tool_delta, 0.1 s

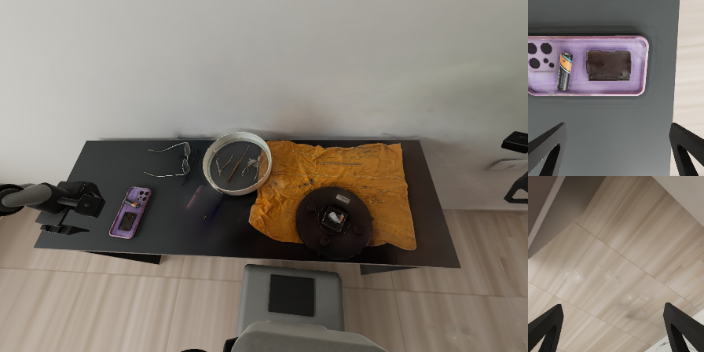R 566 517 202, 0 100 -1, 82 1 57, 79. L -494 526 169, 7 100 -1, -16 0 -99, 80. Base. Camera 631, -7 89 45, 100 7 0

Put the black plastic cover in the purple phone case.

R500500500500500500502 L488508490500494500501 B500500500
